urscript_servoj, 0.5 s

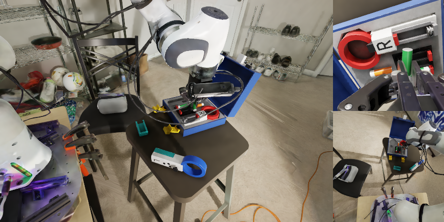R joints -49 28 37 -120 -4 147 -77, 603 -99 43, 14 21 -97, -90 43 -4, 14. Camera 223 -494 441, 41 65 -64, 86 -52 3
servoj([-0.8513, 0.4938, 0.6392, -2.0882, -0.0705, 2.5666, -1.3406])
rq_move(215)

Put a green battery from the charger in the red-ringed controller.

servoj([-0.4490, 0.3119, 0.2365, -2.3916, 0.0491, 3.0550, -0.2676])
rq_move(255)
